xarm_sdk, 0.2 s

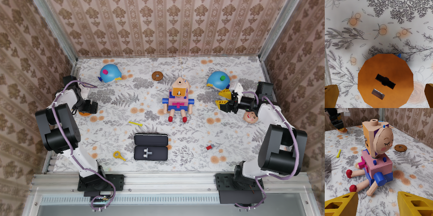R 330 -230 184, 42 86 -28, 90 -44 0, 41. L 358 436 57, 26 16 -95, -6 -98 -18, 91. Camera -154 6 958, 49 2 -87, 0 -100 -3
right.set_servo_cartesian([329.9, -229.8, 183.5, -179.3, -74.0, 63.1])
right.set_gripper_position(379)
left.set_servo_cartesian([357.8, 435.8, 57.2, -169.1, -14.3, -6.3])
left.set_gripper_position(829)

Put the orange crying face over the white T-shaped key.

right.set_servo_cartesian([330.0, -229.9, 183.4, -179.4, -73.9, 63.2])
right.set_gripper_position(382)
left.set_servo_cartesian([357.9, 435.1, 28.2, -170.3, -12.8, -7.0])
left.set_gripper_position(835)
